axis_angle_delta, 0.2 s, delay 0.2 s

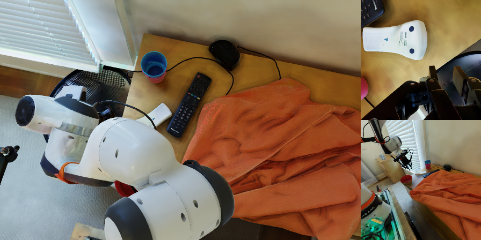R 392 279 72, 20 -37 -91, -77 51 -38, 27. Camera 196 6 1338, 22 7 -97, 30 -95 0

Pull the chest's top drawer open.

position: -3.2 1.3 -5.0; rotation: -0.67 0.56 0.49 23.1; gripper: 2.8
